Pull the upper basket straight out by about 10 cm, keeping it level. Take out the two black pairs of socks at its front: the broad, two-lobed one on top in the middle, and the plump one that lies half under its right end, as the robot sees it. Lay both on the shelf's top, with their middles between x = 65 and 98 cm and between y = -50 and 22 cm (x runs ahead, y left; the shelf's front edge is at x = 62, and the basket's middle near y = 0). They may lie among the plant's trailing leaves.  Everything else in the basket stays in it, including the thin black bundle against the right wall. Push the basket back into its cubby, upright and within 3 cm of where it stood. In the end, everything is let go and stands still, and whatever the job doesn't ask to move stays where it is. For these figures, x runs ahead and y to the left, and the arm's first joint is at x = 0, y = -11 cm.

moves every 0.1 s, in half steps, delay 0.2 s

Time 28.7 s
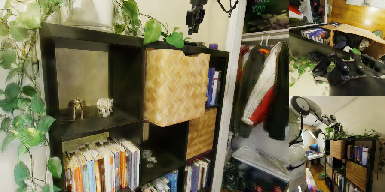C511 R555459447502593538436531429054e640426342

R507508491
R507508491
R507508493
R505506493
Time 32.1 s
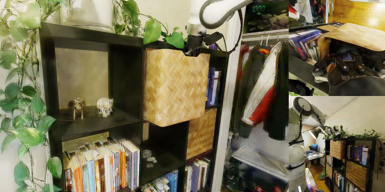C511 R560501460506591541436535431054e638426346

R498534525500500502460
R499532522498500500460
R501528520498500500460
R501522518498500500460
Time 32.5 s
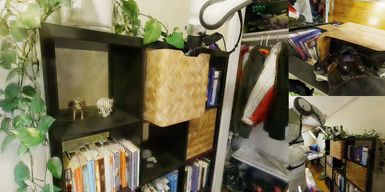C511 R559501460506591541436535431043e638426347

R500518516498500500460
R500514514
R500510512
R500512512
R500512512
R500512512
R500512512
R500512512
R500512512
R500512512
R500512512
R499492504
R497472494
R495442483
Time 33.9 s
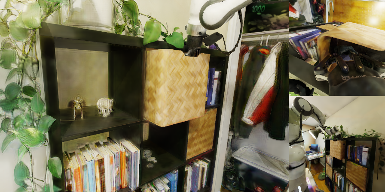C511 R559501460506591541436535431043e638426346

R495418468498500500460
R496394464491500507467
R494376462484500515476
R491360469477498524486
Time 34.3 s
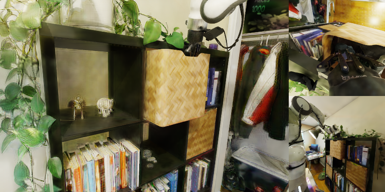C511 R560494458506590542436536432019e639426344

R488352477472496531492
R481350493473494533500
R472352504476494530500
R446372533482494527500
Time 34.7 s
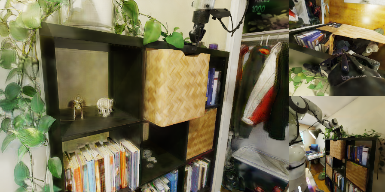C511 R560474452498594534431524431000e642426341

R420394559485492523500
R401440580490492516500
R395476595492492511500
R395498595493492507500
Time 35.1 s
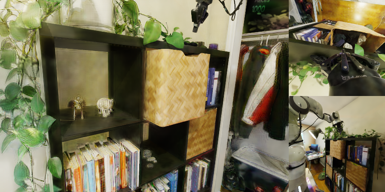C511 R557454453486595529429511430000e640426345

R399508592495494507500
R402508588497496505500
R411506580
R431502563
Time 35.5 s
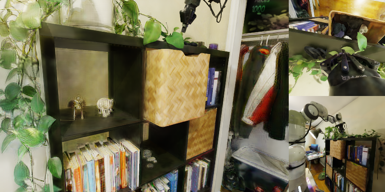C511 R546454464483595527430508429000e631430359

R443512553
R456518543
R463522536
R470516527
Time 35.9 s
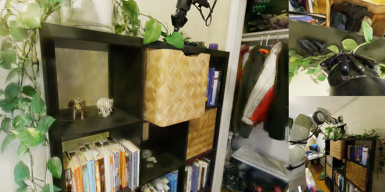C511 R538457472482595526431507428000e624434369

R475516520
R476516518
R478516517
R478518517
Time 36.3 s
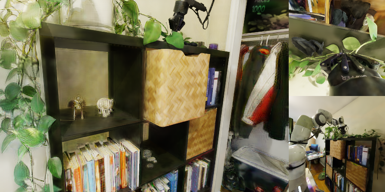C511 R536460475483595525431507428000e622436372

R478520517505498503500
R478524517505498503500
R480524515
R484518513
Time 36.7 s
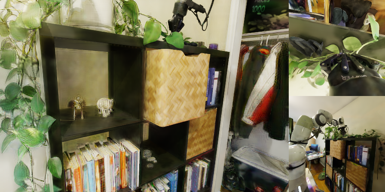C511 R535462475483595525431506428000e622436373

R485512510
R487506510
R487504510
R487502510
